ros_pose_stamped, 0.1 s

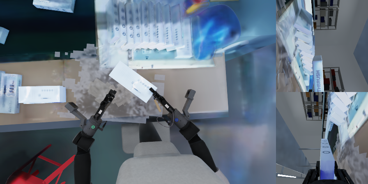R 293 -6 128, 75 66 -3, -3 -2 -100, 29. L 291 181 136, 83 -56 0, 0 0 100, 52. Camera 277 63 701, 2 0 -100, -5 -100 0
right_pose: {position: {x: 0.2932, y: -0.0057, z: 0.1278}, orientation: {x: -0.654, y: 0.299, z: -0.284, w: 0.635}}
right_gripper: {position: 0.0292}
left_pose: {position: {x: 0.2912, y: 0.1814, z: 0.1362}, orientation: {x: 0.626, y: 0.330, z: 0.330, w: 0.625}}
left_gripper: {position: 0.0524}

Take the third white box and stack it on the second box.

right_pose: {position: {x: 0.3154, y: 0.0418, z: 0.1359}, orientation: {x: -0.654, y: 0.268, z: -0.267, w: 0.655}}
right_gripper: {position: 0.0137}
left_pose: {position: {x: 0.2912, y: 0.1814, z: 0.1362}, orientation: {x: 0.625, y: 0.330, z: 0.330, w: 0.625}}
left_gripper: {position: 0.0526}
